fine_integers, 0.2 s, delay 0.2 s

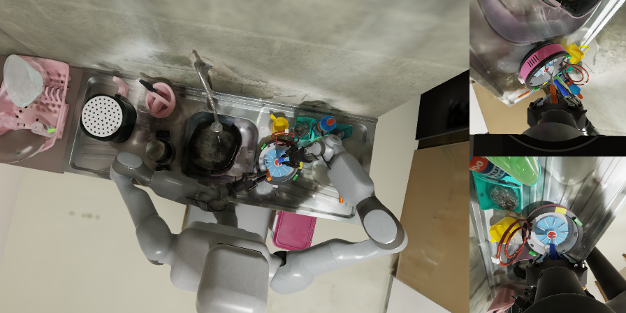R 399 -180 142, -15 42 -90, -96 -28 3, 20. L 324 -125 159, 54 -78 -30, 76 31 57, 19. Camera 263 3 1490, 8 2 -100, 20 -98 0
39853,-18042,14203,-22658,17040,5577,1993,32440,-12549,15927,13496,13069,-2246,1897

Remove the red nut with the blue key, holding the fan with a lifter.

39845,-18174,14076,-24316,15229,5986,0,32953,-11824,15407,14711,12063,-3113,0
